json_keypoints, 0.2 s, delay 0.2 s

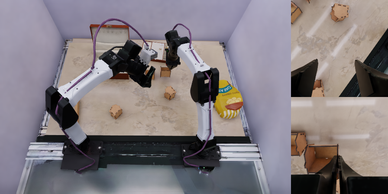R 463 -150 106, 37 -1 -93, 1 -100 2, 2. L 284 -4 227, 27 -61 -75, -74 -62 24, 69. Camera -193 -7 960, 47 0 -88, 3 -100 2
{"right": {"points": [418.2, -148.5, 217.6, 462.6, -139.1, 106.0, 462.8, -161.4, 106.4]}, "left": {"points": [252.0, 68.8, 316.9, 250.8, -31.9, 237.9, 317.1, 23.6, 216.4]}}

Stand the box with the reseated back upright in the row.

{"right": {"points": [417.9, -148.1, 185.2, 473.9, -139.3, 78.9, 473.5, -159.3, 78.9]}, "left": {"points": [252.4, 67.3, 314.3, 250.8, -33.2, 234.9, 317.4, 22.8, 213.2]}}
